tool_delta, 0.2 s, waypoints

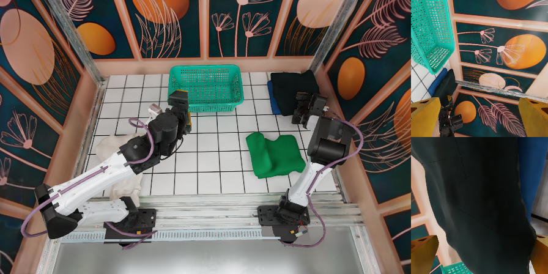R 438 880 667, 1 59 81, -4 81 -58, 89. L -67 583 448, 29 18 94, -4 -98 21, 78. Camera 946, -1 87 49, 100 1 0

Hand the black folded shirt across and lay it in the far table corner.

R498477508479502498473 L500501500500499499501
